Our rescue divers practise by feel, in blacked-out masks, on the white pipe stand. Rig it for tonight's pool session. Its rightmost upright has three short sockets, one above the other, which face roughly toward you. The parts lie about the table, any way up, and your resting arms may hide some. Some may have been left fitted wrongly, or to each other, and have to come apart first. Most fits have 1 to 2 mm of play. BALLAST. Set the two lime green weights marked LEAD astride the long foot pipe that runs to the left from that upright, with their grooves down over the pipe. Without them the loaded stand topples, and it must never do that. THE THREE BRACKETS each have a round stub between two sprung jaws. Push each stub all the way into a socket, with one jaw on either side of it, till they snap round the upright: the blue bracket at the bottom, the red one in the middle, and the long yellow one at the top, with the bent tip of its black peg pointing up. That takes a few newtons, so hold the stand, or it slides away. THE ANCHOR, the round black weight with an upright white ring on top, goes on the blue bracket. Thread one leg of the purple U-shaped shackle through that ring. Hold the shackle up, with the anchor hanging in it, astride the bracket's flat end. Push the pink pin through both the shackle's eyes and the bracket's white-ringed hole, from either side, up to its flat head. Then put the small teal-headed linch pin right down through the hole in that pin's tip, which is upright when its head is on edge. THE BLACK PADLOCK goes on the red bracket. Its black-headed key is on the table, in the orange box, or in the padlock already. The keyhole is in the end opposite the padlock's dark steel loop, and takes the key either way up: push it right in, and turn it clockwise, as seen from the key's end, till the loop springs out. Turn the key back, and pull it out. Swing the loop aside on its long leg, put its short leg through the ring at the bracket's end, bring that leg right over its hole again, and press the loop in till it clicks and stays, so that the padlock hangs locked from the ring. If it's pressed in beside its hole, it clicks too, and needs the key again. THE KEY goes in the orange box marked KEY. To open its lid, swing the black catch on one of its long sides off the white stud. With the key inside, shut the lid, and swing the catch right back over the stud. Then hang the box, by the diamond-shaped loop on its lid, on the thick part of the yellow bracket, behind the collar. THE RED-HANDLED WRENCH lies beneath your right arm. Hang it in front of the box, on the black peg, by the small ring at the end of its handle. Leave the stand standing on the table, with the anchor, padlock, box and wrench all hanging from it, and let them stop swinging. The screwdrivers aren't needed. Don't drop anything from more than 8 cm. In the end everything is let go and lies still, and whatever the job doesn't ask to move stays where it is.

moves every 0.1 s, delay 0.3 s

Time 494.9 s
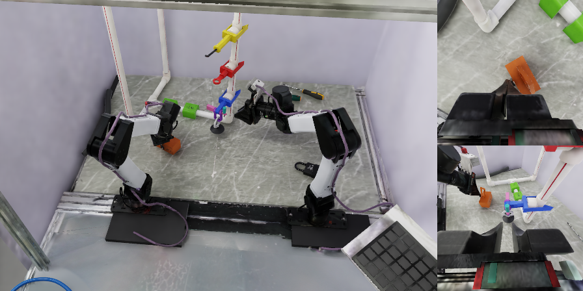C547 R518747520415519550550499586023 L441779514469572562590501543000

L503499502
hold
hold
hold
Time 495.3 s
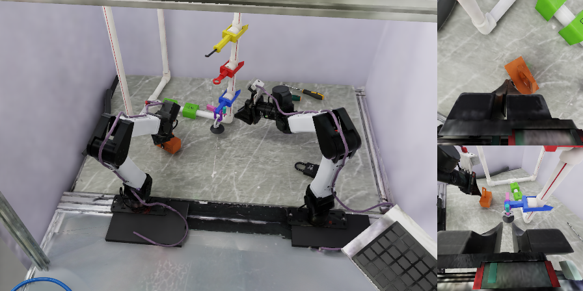C547 R518747520415519550550499586023 L442778515471571564590498543000

L501494494
L502488490
L499478486
L495468485
L495470490
L496478494
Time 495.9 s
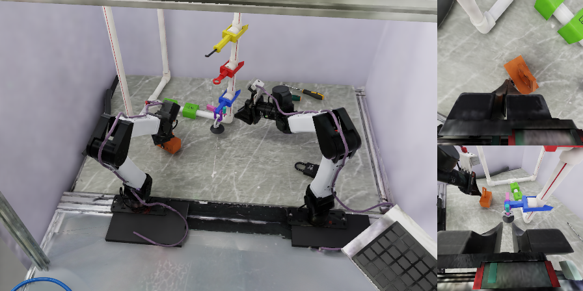C547 R518747520415519550550499586023 L442778514472572563591498542000

L495491493498498503500
L495497492497498504500
L495496495498498503500
L496495496499498503500
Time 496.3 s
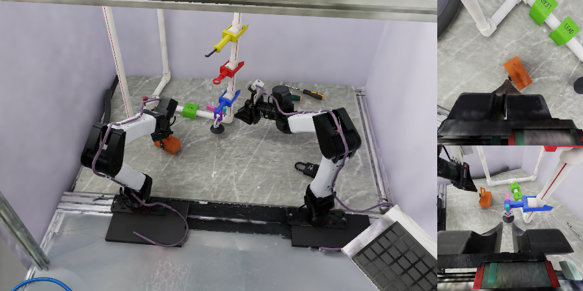C547 R518747520415519550550499586023 L443771513474571565591495541000

L496494498500498503500
L496495499
L496497500
L496498500
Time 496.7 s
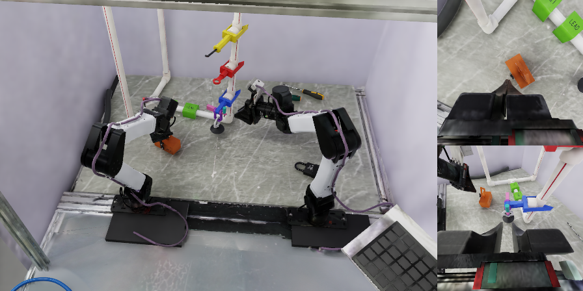C547 R518747520415519550550499586023 L443771511474573563591497542000

L498498501
L499498501
hold
hold
